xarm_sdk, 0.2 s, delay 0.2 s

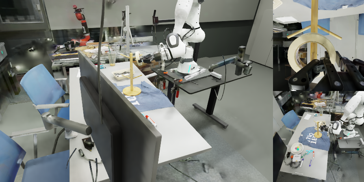R 536 58 308, 79 -55 -28, 56 83 -3, 21. Camera 1166 1170 749, -41 -77 -49, -88 47 0
arm.set_servo_cartesian([536.4, 57.9, 307.7, -174.7, 73.5, 150.9])
arm.set_gripper_position(201)

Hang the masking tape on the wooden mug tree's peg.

arm.set_servo_cartesian([549.5, 49.0, 294.6, -181.2, 73.2, 144.7])
arm.set_gripper_position(0)
